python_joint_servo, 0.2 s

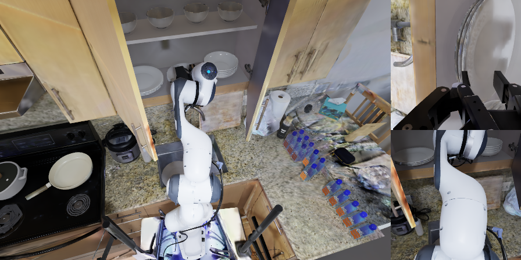R joints 11 -15 -22 -86 12 118 69, 594 -102 888, 74 11 -66, 66 10 75, 35. Camera -342 21 1596, 63 -10 -77, -16 -99 0
arm.servo_j([0.194, -0.258, -0.387, -1.493, 0.208, 2.063, 1.205])
arm.gripper.move(0.035)

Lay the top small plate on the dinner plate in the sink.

arm.servo_j([0.200, -0.324, -0.366, -1.672, 0.210, 2.233, 1.186])
arm.gripper.move(0.034)
